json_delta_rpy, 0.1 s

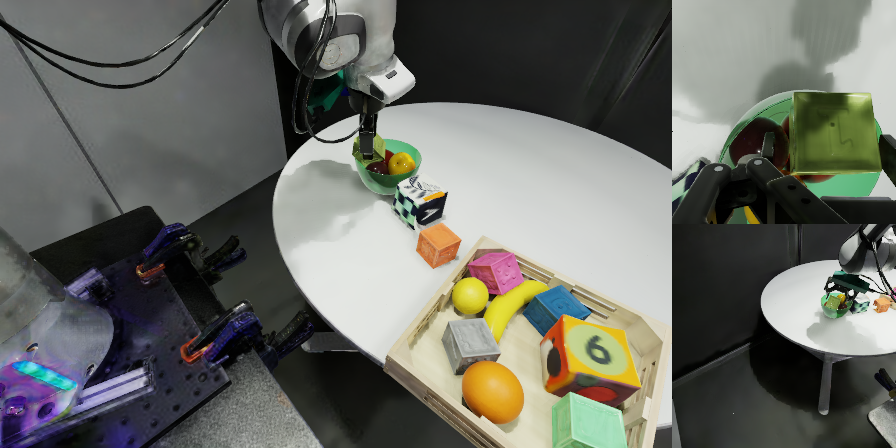R 635 69 108, 24 14 -96, 72 63 28, 75. Camera 149 -385 488, 47 56 -69, 76 -65 -1

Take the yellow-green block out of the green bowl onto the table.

{}
